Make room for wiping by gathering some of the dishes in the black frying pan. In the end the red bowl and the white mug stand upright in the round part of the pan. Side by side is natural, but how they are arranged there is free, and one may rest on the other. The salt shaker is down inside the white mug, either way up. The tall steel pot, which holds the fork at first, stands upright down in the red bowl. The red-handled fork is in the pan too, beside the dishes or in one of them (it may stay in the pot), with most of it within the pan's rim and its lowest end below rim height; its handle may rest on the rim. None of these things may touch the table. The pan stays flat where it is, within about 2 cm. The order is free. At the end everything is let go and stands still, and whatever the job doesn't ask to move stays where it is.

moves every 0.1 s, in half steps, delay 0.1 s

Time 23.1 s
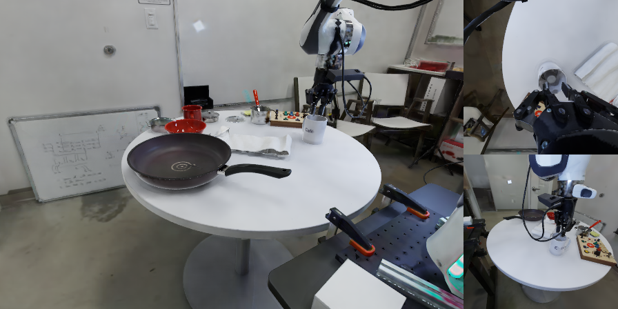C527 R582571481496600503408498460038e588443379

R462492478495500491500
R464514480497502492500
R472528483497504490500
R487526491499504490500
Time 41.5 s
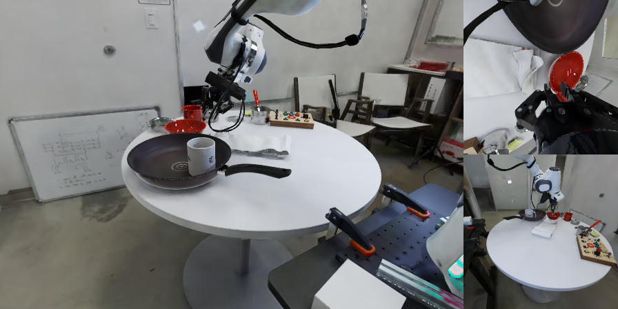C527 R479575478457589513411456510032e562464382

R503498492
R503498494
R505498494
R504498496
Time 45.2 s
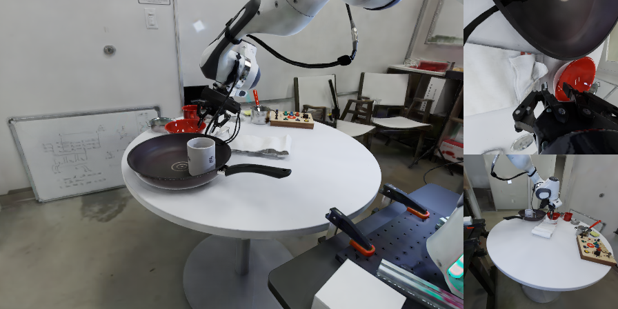C527 R475588476458590509410457510044e558474384

R486512523506504503500
R486512521506504503500
R486512519
R489510513
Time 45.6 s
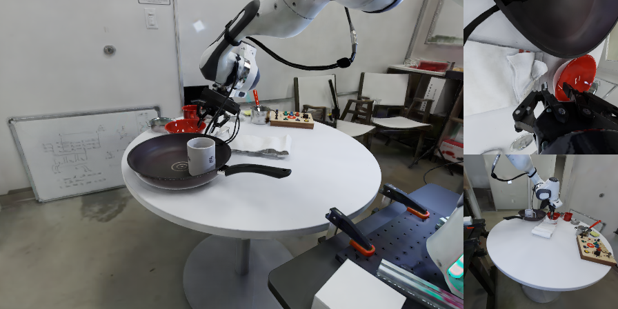C527 R474588478457590511411456510044e558475384

R493504507
R498500504
hold
R502496500
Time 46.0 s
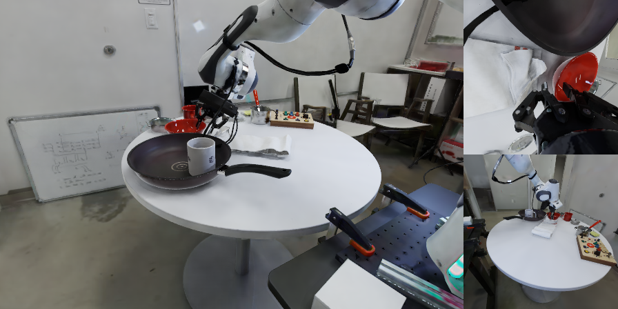C527 R473590479457589512411456510044e557478385

R502498498
R502498496
R502500496
R502500496
R502500496
R502500496
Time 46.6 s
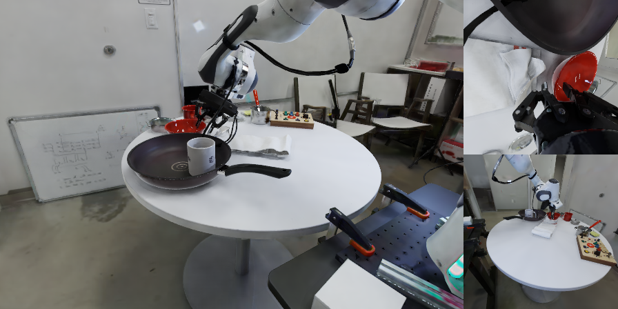C527 R473589480457589513411455511044e557478385

R502500496
R502500496
R502500496
R502500496
R502500496
R502500496
R502498496
R502498496
R502498498
R502496498498498500460
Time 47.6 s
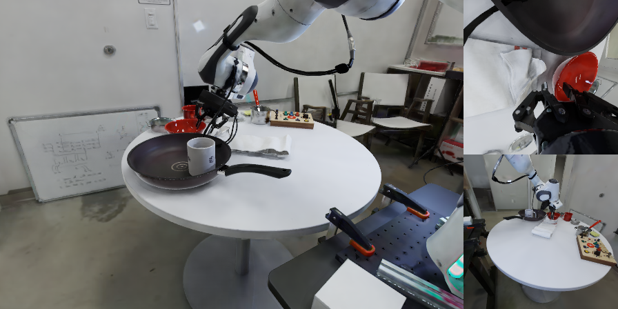C527 R473590479457589512411456510044e557478385

R502496498498498500460
R502496498498500500460
R502496498498500500469
R502496498500500500479
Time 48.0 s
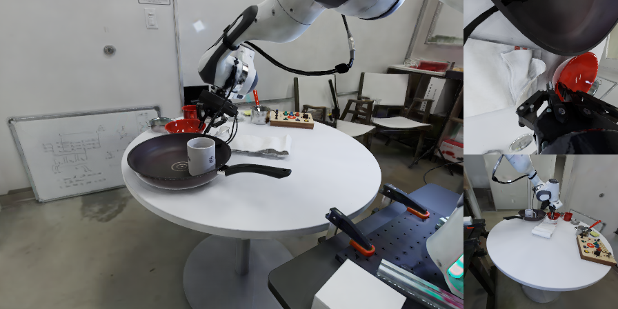C527 R473590479457590512411456510016e557478385

R502498498500500500489
hold
hold
hold
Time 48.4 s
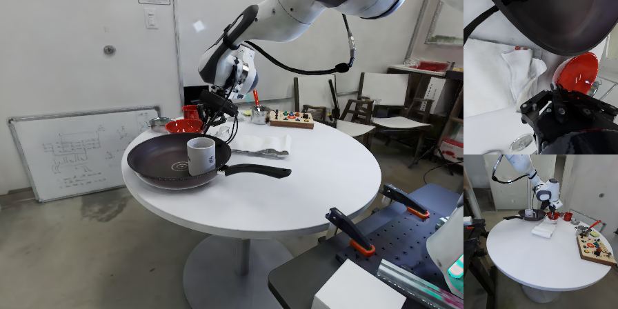C527 R473589479457590512411456511003e557477385

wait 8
R498484500
R498470500
R498450500
R498434500
R499422494498494498496
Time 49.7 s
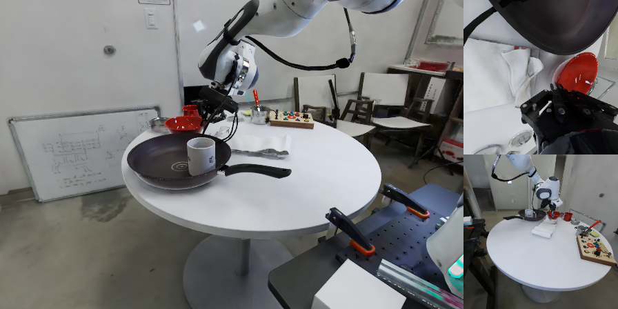C527 R473585479457589513411455510003e558474384

R501414488496488498497
R497422468498478498496
R495432449498470498496
R491452429498464498497
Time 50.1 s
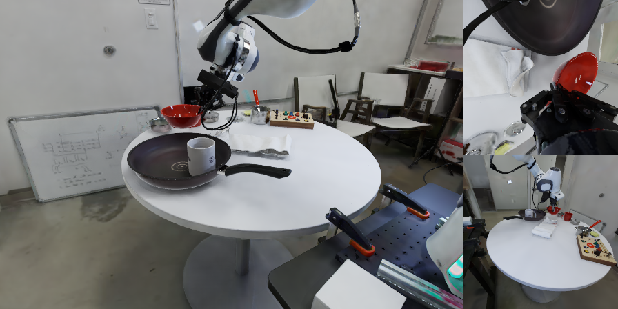C527 R471572477456589510411455504003e559467382

R489468416498460498497
R487480410500460498497
R486488408500460500496
R486494408500460500497
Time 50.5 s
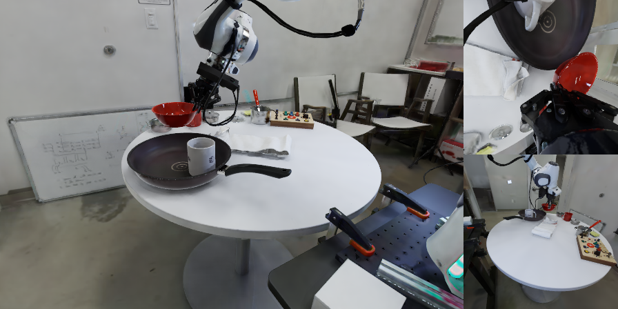C527 R467567465456590501411456488003e561459379

R485498410500460500497
R487504412500460500497
R487510416500460500497
R488524422502460500497
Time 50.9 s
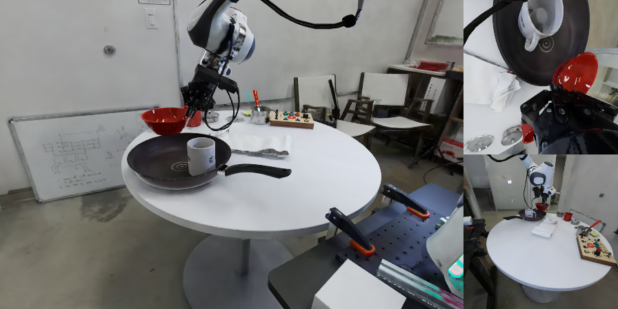C527 R463567450456590492415456471003e561455377

R488536428502460500497
R493554453502466500497
R497564475500472500497
R498560498500480502497
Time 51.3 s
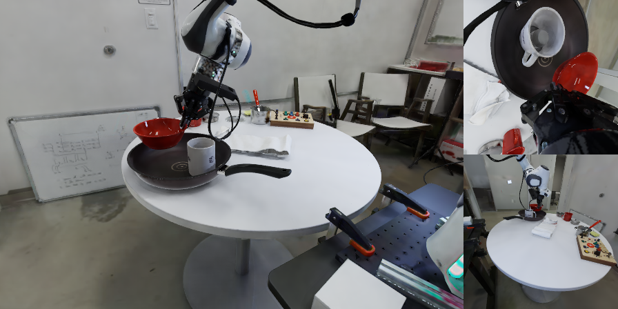C527 R462572437459590484421457456003e561454376

R495560512500488502497
R492554519500494504497
R487548525
R485538529501498506497
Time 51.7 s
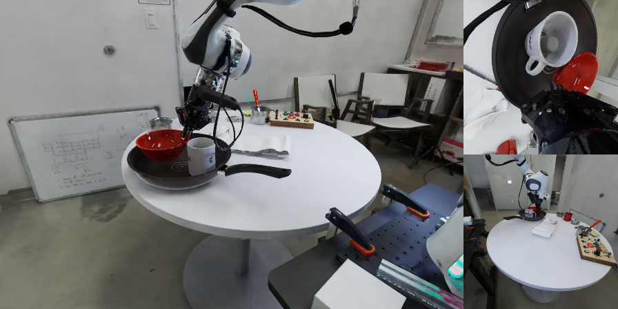C527 R463580434462590481424458451003e560457377

R483534530503500506496
R481532530503500506497
R481532530503500506497
R481532530503500506497
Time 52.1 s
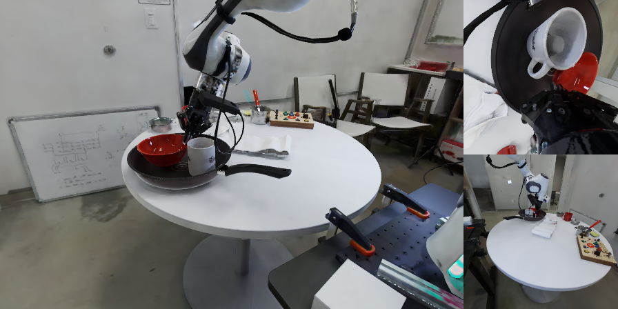C527 R464583434462590480424457451003e559459379

R480528532503500506497
R480526532505502507497
R480526532505502507497
R481524530505500507497
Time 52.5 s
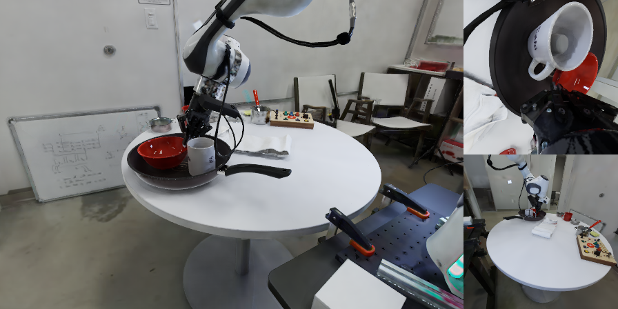C527 R464586434462590480424457451003e559461379

R481520530504500504497
R481516530504500504497
R483514530504500504497
R483514528504500504497
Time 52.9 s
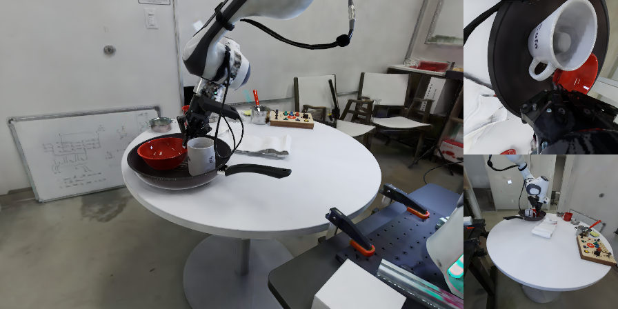C527 R463586434462590480424457451003e559462380

R483514526504500504497
R485514525
R488508521
R490502515
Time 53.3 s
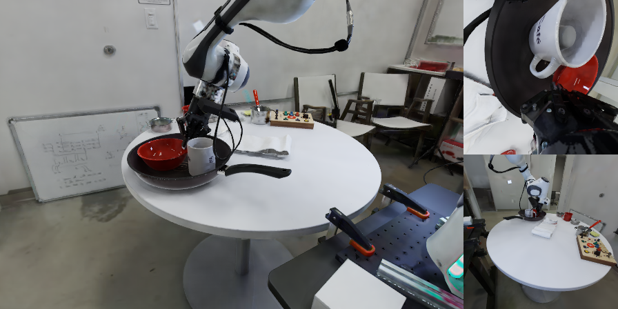C527 R462588436461590481425456450003e558464380

R495500508
hold
hold
hold
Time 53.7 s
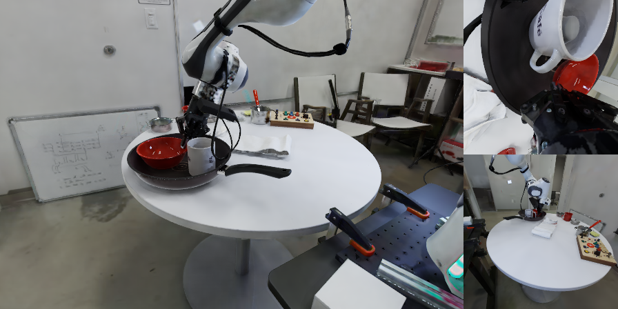C527 R461588438460590481425456450003e558466381

hold
R502500498500500500528
R502500498500500500529
R502500498500500500527
R502500496500500500517
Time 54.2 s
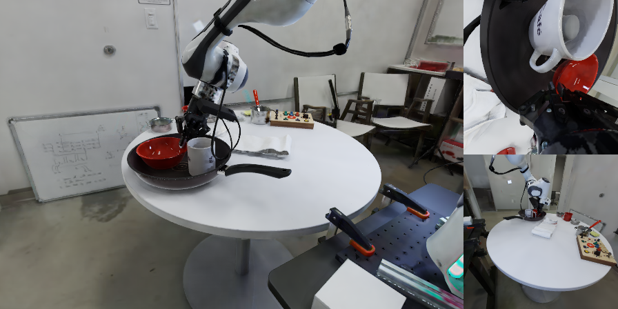C527 R461588438460590482425456450019e558466381

R502500496500500500508
R502500496
R502500496
R502498498
R502498498
R502496498
R502496498
R502496498
R508480503
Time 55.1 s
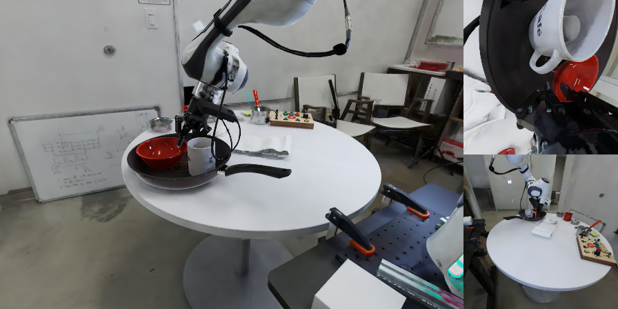C527 R461589438460590482425456450032e558466381

R513462505
R523440509500502500500
R531422509502502498500
R544420521506504497500
R553424532509504495500
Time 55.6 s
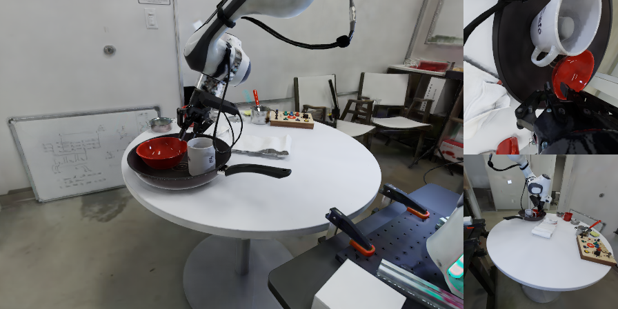C527 R463582441459590484425457450032e560462380

R562442545511506495500
R568458558513508493500
R569474566515508494500
R567484569517508492500
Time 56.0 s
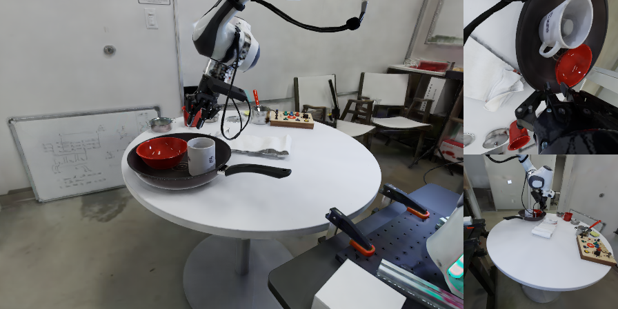C527 R470573449459591491423460450032e564455379

R565490573517506492500
R560492575519506494500
R558494577519506494500
R558494579519506494500
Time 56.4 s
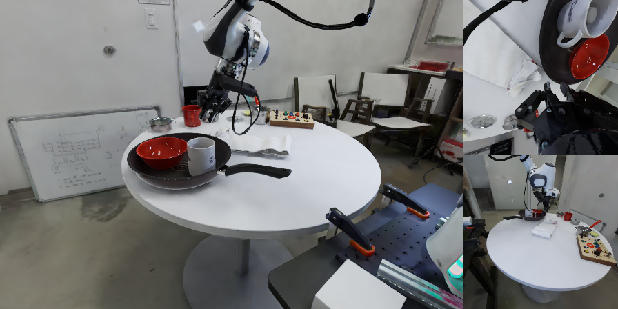C527 R479572460461592501420466450032e566454379

R558496579517506494500
R556496580517506494500
R553498584517506494500
R549498588519506496500
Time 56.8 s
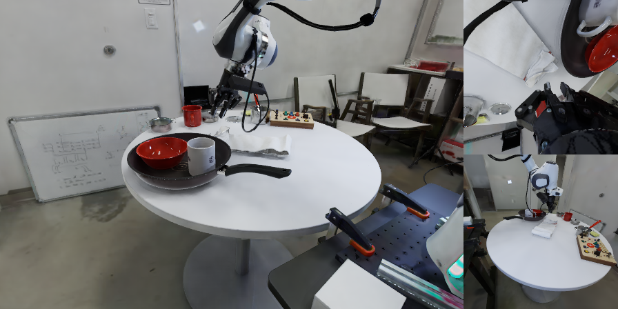C527 R488571471463592510418473450032e568454380

R547502591519506496500
R544506593519506496500
R544508595519506496500
R544508597519506496500
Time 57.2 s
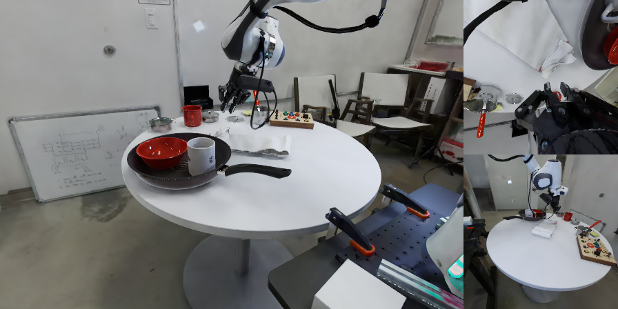C527 R497570483465592520415479451032e569455382

R544508597519506496500
R544508599519506496500
R542508599519506496500
R542508601519506496500
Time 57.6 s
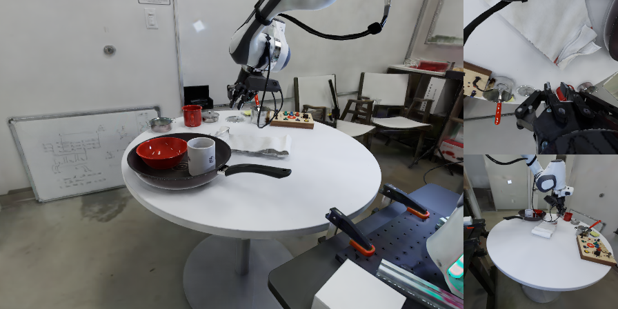C527 R505570495468590529413484453032e570459384

R542508601521506496500
R542508601521506496500
R542508601521506496500
R542508601519506494500
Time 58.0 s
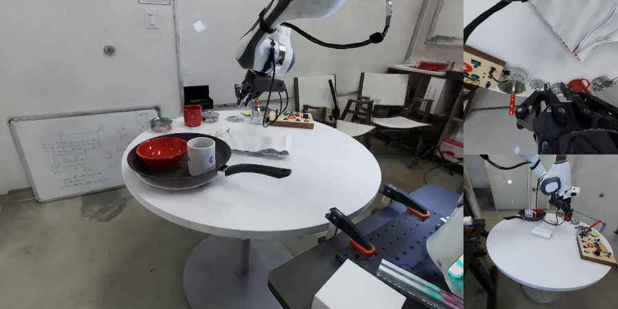C527 R513571507471588538411490456032e571464387

R526508577515504496500
R522506573515502496500
R519506568514502498500
R519504568514502498500
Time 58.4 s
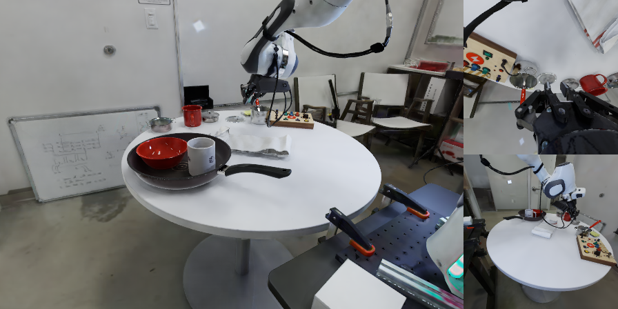C527 R519571516473585545410494458032e572470390

R514504556510502497500
R511504549510502497500
R507504545508502497500
R505504543508500497500
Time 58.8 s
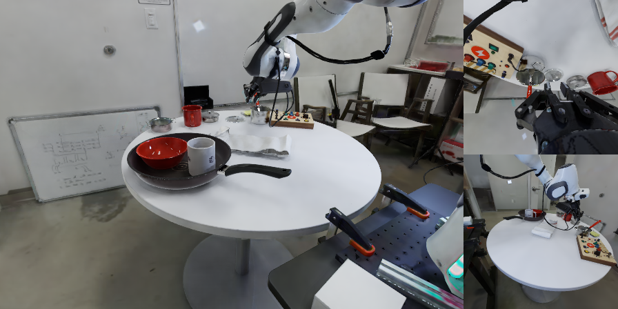C527 R523571522475584549409496459032e573474391

R506504541508500497500
R506504537508500499500
R506504537508502499500
R506502535508500497500
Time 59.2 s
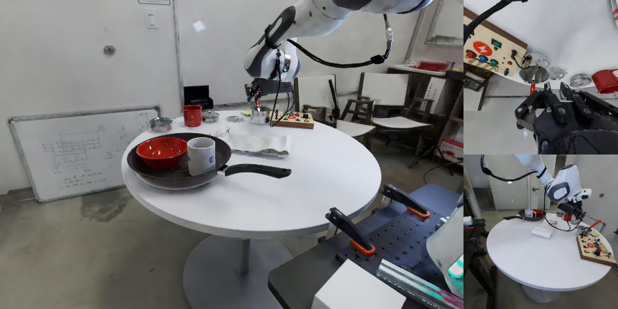C527 R525571526475582551409498460032e573477392

R504502535506500497500
R501502528506500497500
R497502524
R496504518
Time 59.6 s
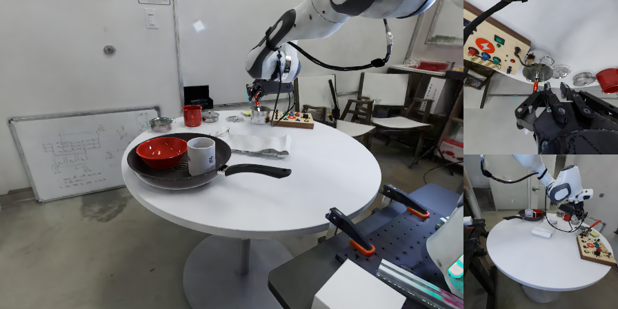C527 R526571528476582553408499460032e573479393

R494502515
R494502515
R494502515
R495502513
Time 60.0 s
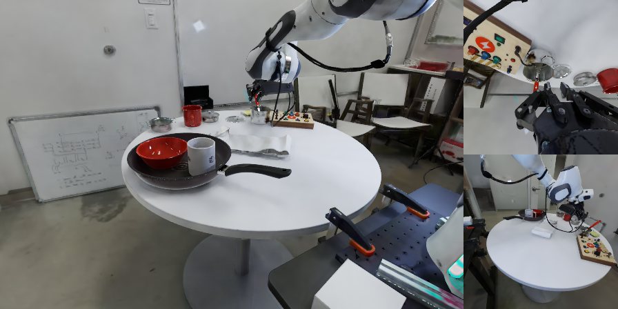C527 R526571529476581553408499460032e573480393

R495502508
R494502503
R496500500
hold
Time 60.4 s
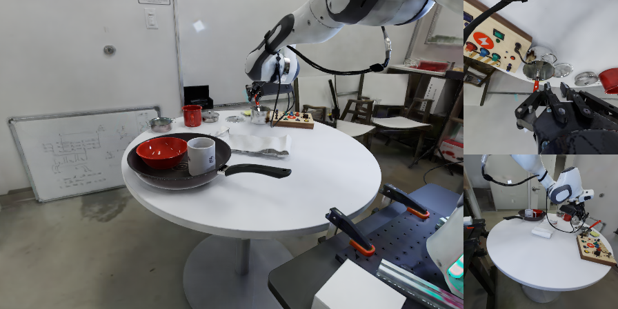C527 R525572531477581554409501459032e573482393

hold
hold
hold
hold
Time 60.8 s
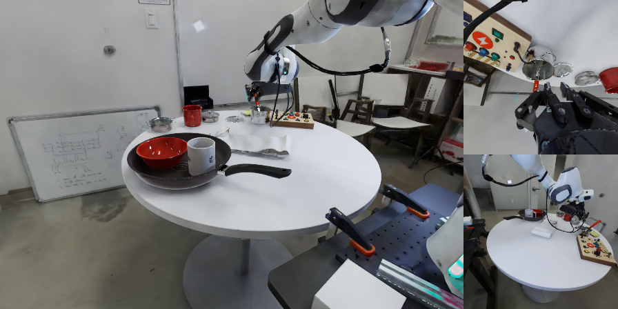C527 R525572531477580555408501460032e572482393

hold
hold
hold
hold
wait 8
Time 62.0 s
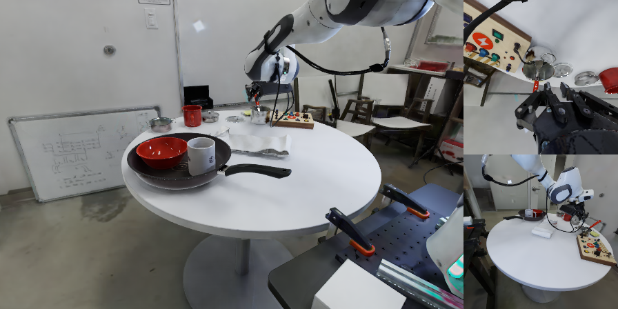C527 R525572531477581554408501460032e572482393

hold
hold
hold
hold
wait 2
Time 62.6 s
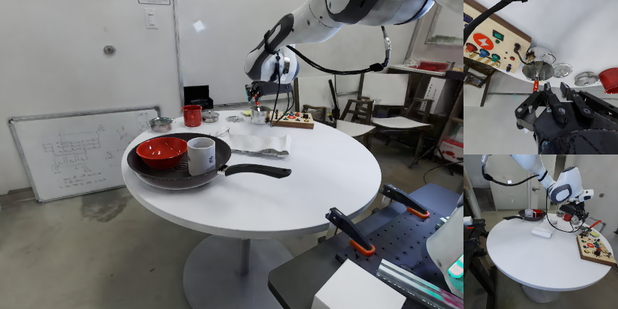C527 R525572530477581554408500460032e572482393

hold
hold
hold
R498516502500500502512
R496530504500500502512
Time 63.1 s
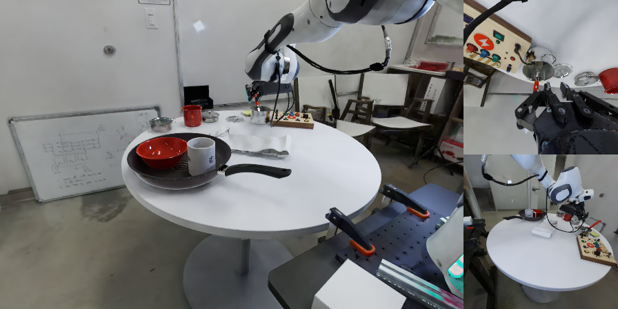C527 R526572530477581554408501460032e572482393

R493546505500500502510
R491554507
R491546511
R488540517
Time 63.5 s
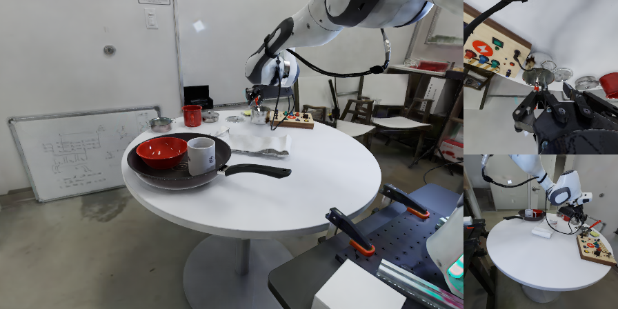C527 R526577529478582552408500460044e572483393

R488534521506500503500
R488530523506500503500
R488528523506500503500
R488528521506500505500
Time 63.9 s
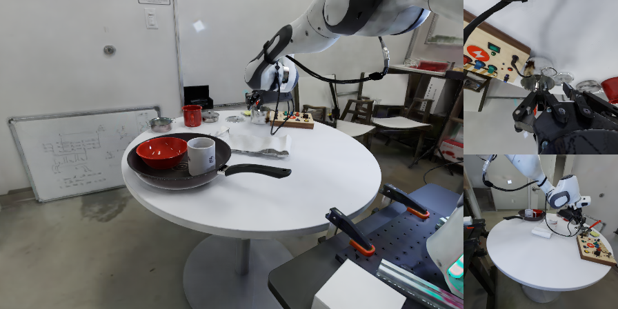C527 R526581529478583552408501460044e572487394

R490526521506500505500
R490526521506500505500
R490524521506500505500
R488518519506500505500
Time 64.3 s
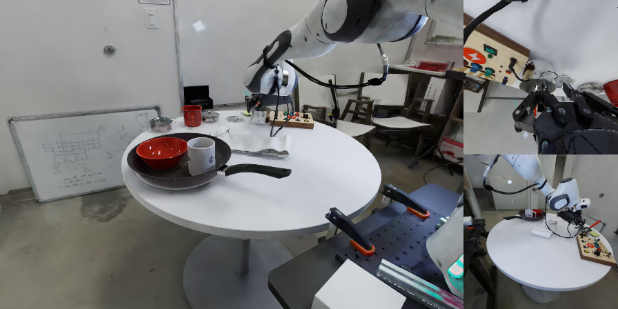C527 R526584529478582552408501460044e572490394

R488514517
R488510517
R490506517
R490506515
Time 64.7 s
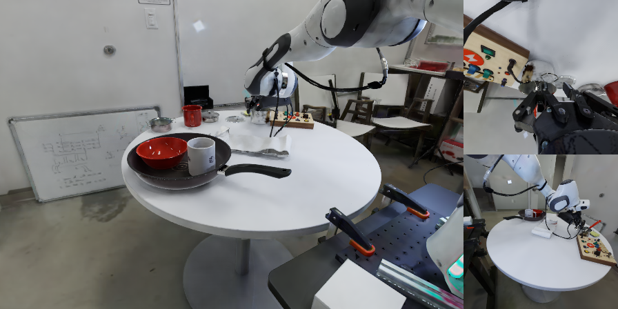C527 R526585529478582552408501460044e572492394

R490506515
R492504515
R492496515
R494488515
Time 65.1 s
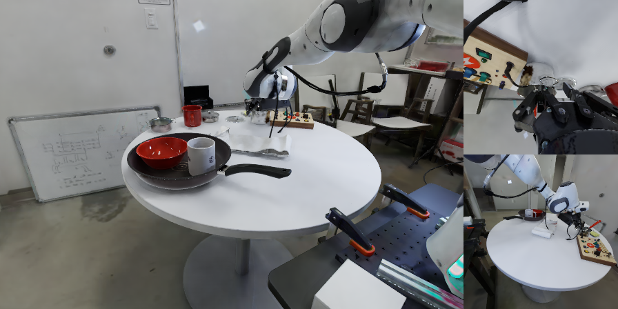C527 R525588530477582552408500460044e572495394

R495486512
R497488506
R498494502
hold
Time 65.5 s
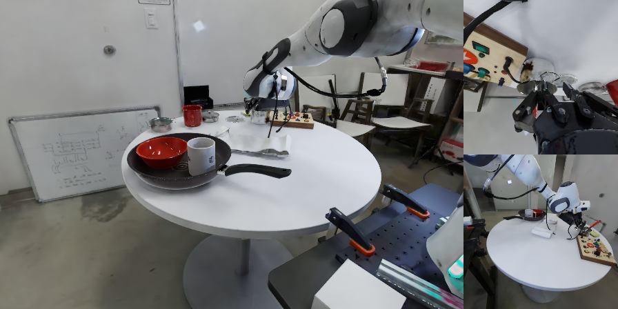C527 R525586532476581554408500460044e572497394

hold
R500502496
R500502496
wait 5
R500500498498500498460
R500500498498500498460
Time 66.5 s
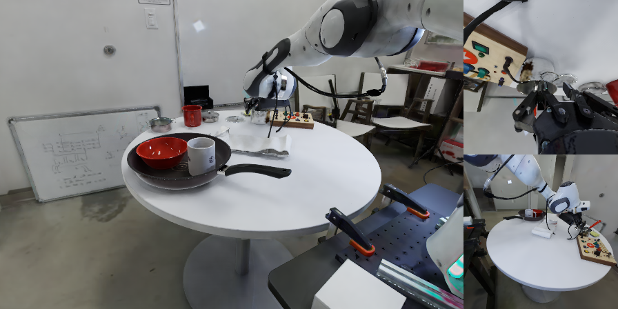C527 R525586532476581554408500460043e572497394

R500500498500500498460
R500500498498500500469
R500498498498500500479
R502498498500500500489
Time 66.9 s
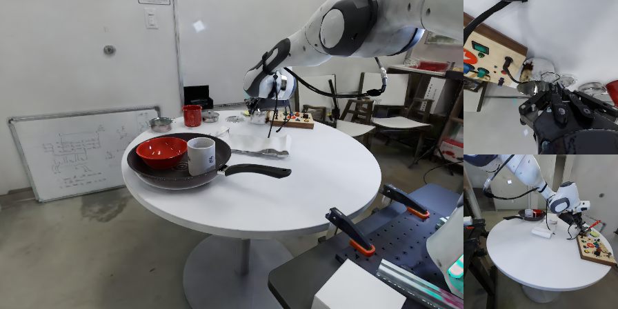C527 R524586532476581554408500460008e572497394

R502498498500500500494
R502498498500500500494
R502498498500500500494
hold
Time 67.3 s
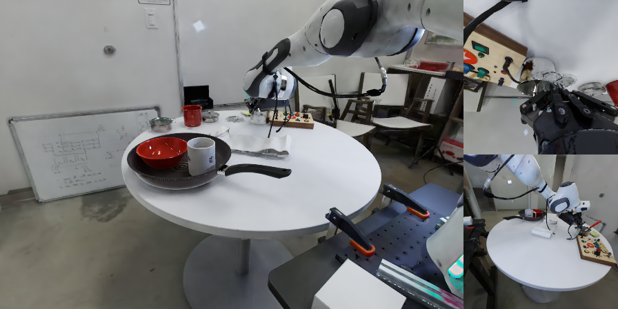C527 R524586532476581554408500460006e572497394

hold
hold
hold
hold
hold
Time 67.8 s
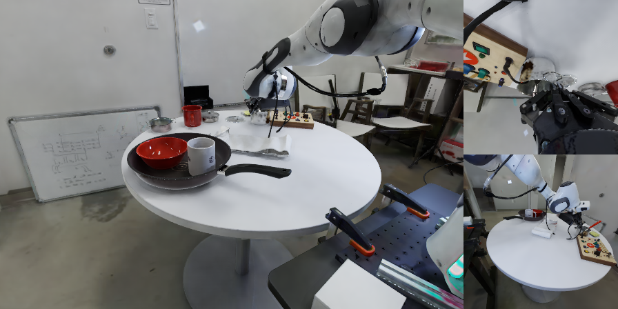C527 R525586531476581554408500460005e572496394

hold
hold
hold
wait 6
R494488499
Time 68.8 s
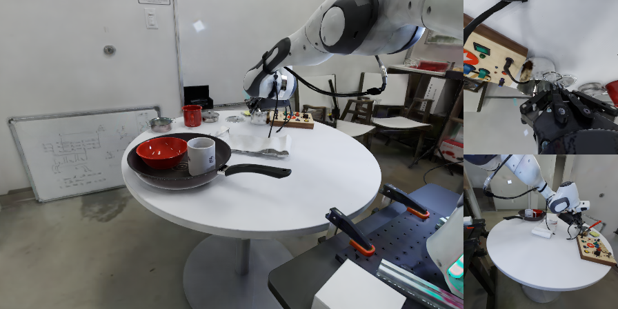C527 R525586531476581554408500460005e572496394

R490478499
R483462494
R477450490
R468440480
R465432474496502498494
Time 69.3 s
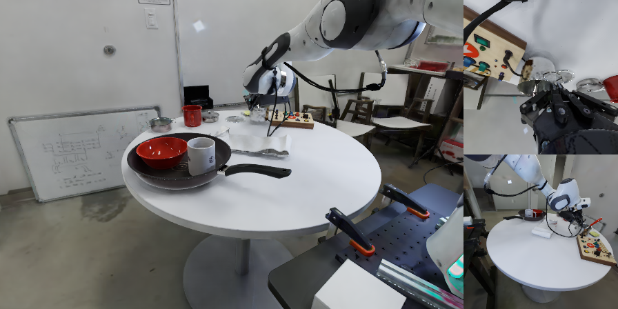C527 R523581531476580555409500459005e571492394

R456438457496506498494
R450444442496508500494
R445458428496510500494
R446468420496510500494
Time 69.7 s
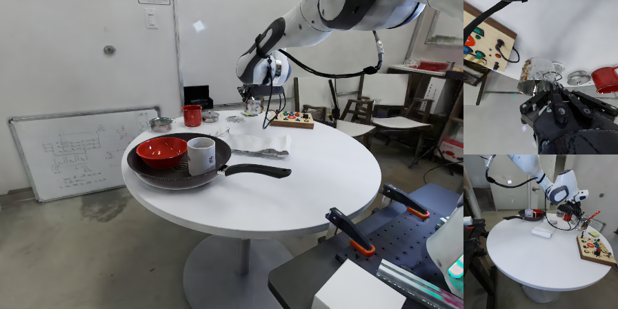C527 R515572527476580555409501459005e567483391

R449478416496510500494
R451480416496510500494
R453484415496510500494
R453486417496510500494
